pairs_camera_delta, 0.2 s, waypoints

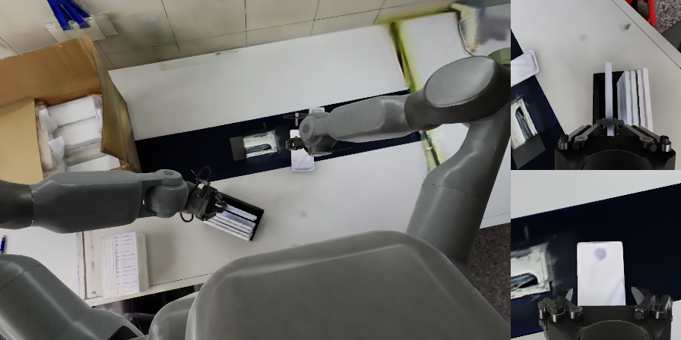R 164 -76 1111, -1 7 100, 100 -1 1, 89. L -89 111 968, 41 21 89, -37 93 -4, 10. Camera 1081, 0 -28 -96

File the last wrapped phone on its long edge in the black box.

R: position x=+0 y=+0 z=+0 grip=+1 | L: position x=+0 y=+1 z=+0 rotation rx=-0.1 ry=+0.1 rz=+0.1 grip=-10
